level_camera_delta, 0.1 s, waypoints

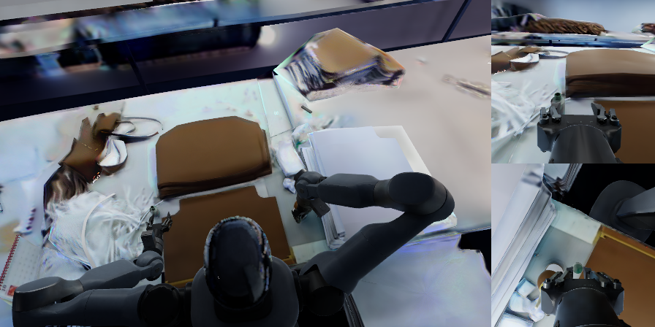R 195 1136 486, -1 100 1, -82 0 -58, 21. L -420 1201 548, -12 45 89, 99 -1 14, 67. Camera 1284, -2 83 56, 100 3 0

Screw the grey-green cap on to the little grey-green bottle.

R543484483499478498479 L460518495499485501499
